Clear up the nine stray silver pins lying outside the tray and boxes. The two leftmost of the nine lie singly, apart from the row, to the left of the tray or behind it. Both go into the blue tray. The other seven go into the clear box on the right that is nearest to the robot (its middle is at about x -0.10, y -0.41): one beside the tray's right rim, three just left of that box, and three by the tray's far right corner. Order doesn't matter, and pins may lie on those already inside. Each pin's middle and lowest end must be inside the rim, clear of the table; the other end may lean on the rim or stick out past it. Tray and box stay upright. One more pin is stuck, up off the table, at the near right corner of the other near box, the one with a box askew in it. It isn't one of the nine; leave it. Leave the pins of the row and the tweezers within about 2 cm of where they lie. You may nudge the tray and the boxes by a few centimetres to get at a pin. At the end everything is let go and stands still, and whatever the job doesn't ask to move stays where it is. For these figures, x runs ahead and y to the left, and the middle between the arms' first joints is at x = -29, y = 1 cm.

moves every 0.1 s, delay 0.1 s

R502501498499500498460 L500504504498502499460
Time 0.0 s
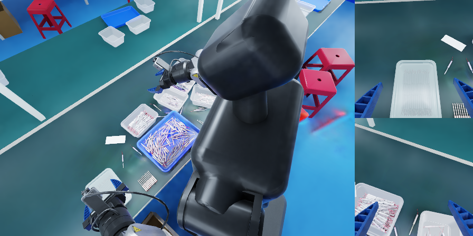C560 R471669403423559525530498595102e578661376 L432672272440558555566497575102e531662226

R504502496499499496460 L500509509497503498460
R503500495499499496460e501491522 L499511511496504498460e490492482
R503500495499500496460e503489526 L499510511496504498460e489489476
R502500497501499497460 L501508505496503498465
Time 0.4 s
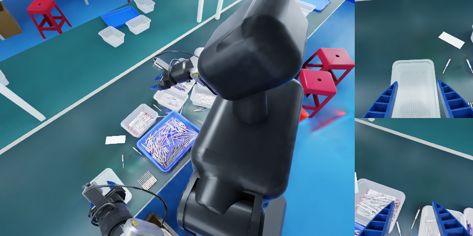C560 R473670402427564524530499595038e577659380 L432675276444562555570499572040e528661223

R502500496500498498476 L501508506497503498482
R503501495499499497492e502490519 L500510508496503498495e488493487
R503500496500500496500e501486525 L499511510496504498500e485491484
R504501495501498495500 L500511510495504498500
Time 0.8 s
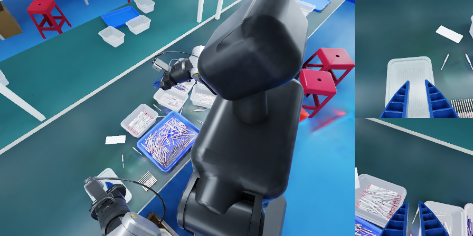C560 R474670400430567523529499596015e578655387 L432679280448566554573501569022e523658218

R503501494500498496500 L499510511496504498500
R503500495499499497500 L500509511496504498500e484493491
R504500496500499496500e501476531 L500510509496503498500e482491488
R504501496500499496500e499473531 L500511509496504498500
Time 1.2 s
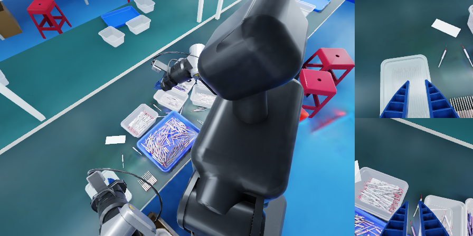C560 R476671398434572520529499596015e577649396 L432683284453571553576502565022e517656216

R503501495500498496500 L499511510496504498500
R504501495500498495500 L499510510495504498500
R504501495500499495500e494475523 L499510511495504498500e478491493
R504501498500499496500 L499509510496504498500e478488491
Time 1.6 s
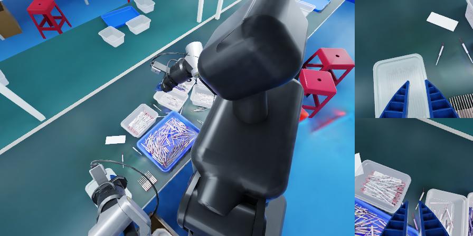C560 R478672396438576518527499596015e576641406 L431687288458575551579503561022e510655215

R504502497500499496500 L499510508496504498500
R504502496499500496500e493478516 L499510510496504498500
R504502496500499495500e492477516 L500511510495504498500
R503501497500499495500 L499510510496504498500e478490498
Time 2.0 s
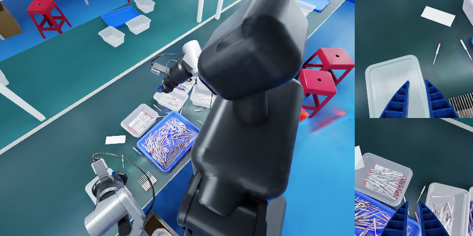C560 R479673393442580516526499597015e573633411 L431691292463579549583504556022e502652215

R504502497499499495500 L499510510496504498500e477487496
R504502497500499496500 L499510508495504498500
R504502497500500496500e493481510 L500510509496504498500
R504502496499499496500e492481510 L499510509496504498500
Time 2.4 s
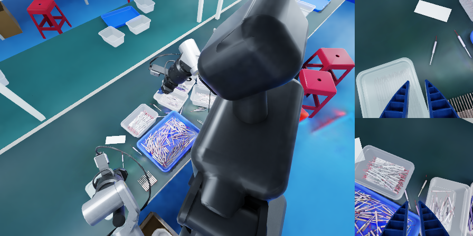C560 R481674391448584514525499597015e570627415 L431695296468583546586505551022e494650216

R503501498500499496500 L499510510496504498500e479491504
R504501497500500495500 L499510511496503498500e478489504
R504502495499500495500e491484506 L499510509495504498500
R503501497499499496500 L499509509496504498500
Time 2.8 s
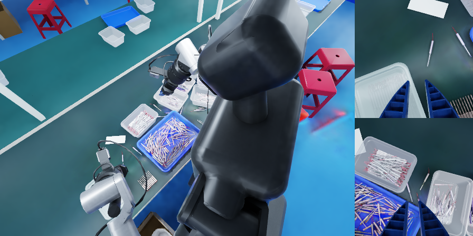C560 R483674389453588513524499597015e567622417 L431700300473587542589505546022e487647219

R503501498499499496500 L499509510496503498500
R504502497499500496500e493484505 L500510511496504498500e482492509
R504502496499500496500e491481506 L500510511496504498500e480489508
R504501498500499496500 L498510508495504498500
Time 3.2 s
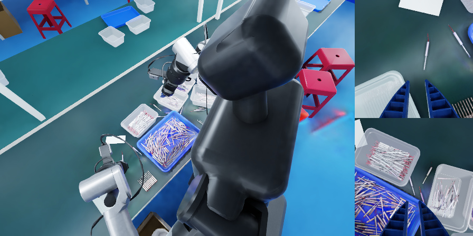C560 R485675387459590510523499597015e564617419 L431704305478590539591504541022e481646224

R503501496500499496500 L499510510496504498500
R504502496500499496500e491486503 L500509510496503498500
R503502495499499496500e491482503 L500510510496503498500e485492513
R504501499500500495500 L499510511496504498500e483490513
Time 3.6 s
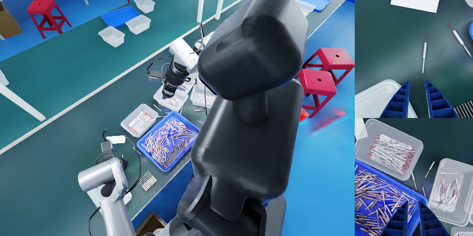C560 R487676385464593509521499598015e560613420 L431708309483592535593503536022e476645229

R503501497499500496500 L498509508496504498500
R503502495499500496500 L499508509496504498500
R503502496499500496500e492484502 L500509509496503498500
R502501496499499497500e493480503 L500508509497503498500
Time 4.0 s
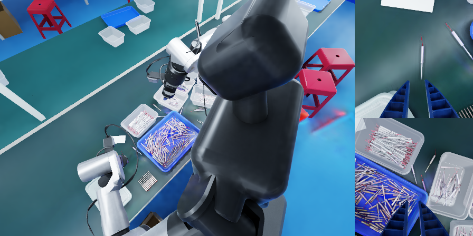C560 R488677382470595506521500598015e558610420 L430711312487595530595503531022e471642235

R502500501501499497500 L500507507498503498500e489491509
R502501498 L500506506498502499500e489489508
R502501498499500498500 L498505503497502500500
R503501498499500497500e495486501 L499505504497502499500
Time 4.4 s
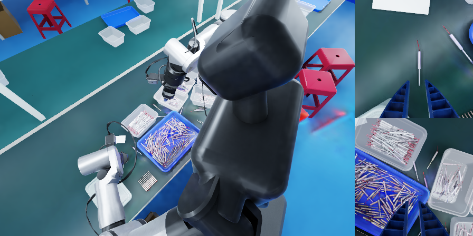C560 R489677382473596506520500598015e555605420 L430714315490596527596502528022e468641240

R502501498e494483501 L500505505498502498500
R501500501501500498500 L500504505
R502501499 L501504504498501499500e493493506
R500501499500500499500 L501504504e492491507
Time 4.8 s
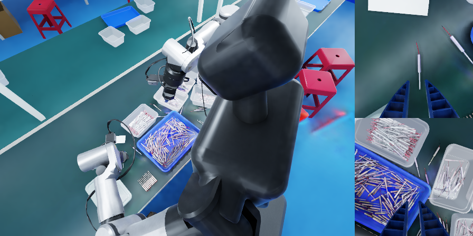C560 R490677381476597505520499598015e554602420 L430716317493597525597500526022e467640243

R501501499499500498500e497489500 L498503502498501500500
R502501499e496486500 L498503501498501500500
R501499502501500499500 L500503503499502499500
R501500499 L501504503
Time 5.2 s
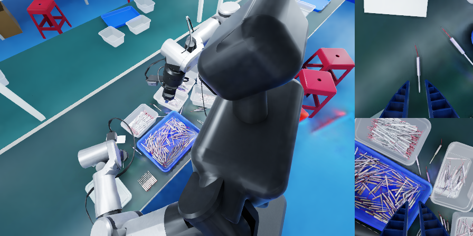C560 R491677380478597505520500598015e553599420 L430717318494597523597501524022e465638246

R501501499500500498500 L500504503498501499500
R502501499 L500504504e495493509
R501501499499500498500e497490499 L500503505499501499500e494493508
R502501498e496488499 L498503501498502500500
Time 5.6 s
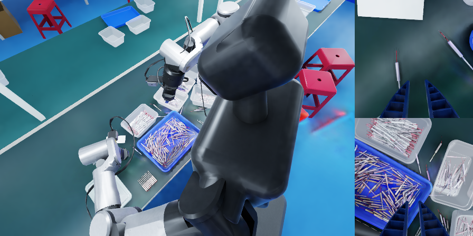C560 R491678379481598503519501598015e552598420 L430719320495598521597500522022e464637249

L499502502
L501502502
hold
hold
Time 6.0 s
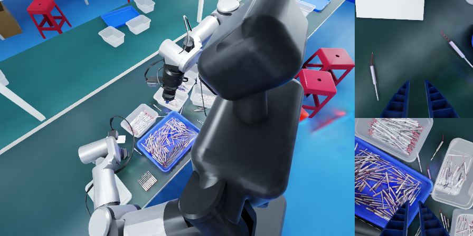C560 R491678379481598504519500598015e551596420 L430719320495598521598500521022e464636250

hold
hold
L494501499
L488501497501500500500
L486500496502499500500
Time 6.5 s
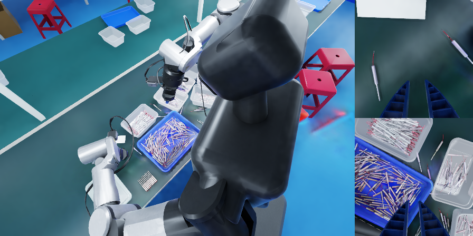C560 R491678380481598504519500598015e551596420 L428720319496598521598500520022e463636251

L488500496
L487500495502499500500
L486500496503499501500
L486500495
